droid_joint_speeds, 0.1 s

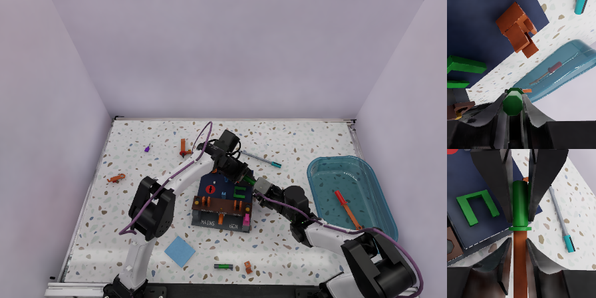R joints 27 85 27 40 -14 -33, 347 -105 104, 71 62 -32, 69 -57 44, 16. L joints -35 127 107 -45 23 -85, 370 -72 110, 8 -54 -84, 69 -57 44, 18. Camera -94 14 996, 56 1 -83, 1 -100 -1

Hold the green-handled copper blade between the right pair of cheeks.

[0.00, 0.00, 0.00, -0.02, 0.00, 0.00, 1.00, -0.01, -0.01, -0.03, 0.02, -0.01, -0.01, 1.00]
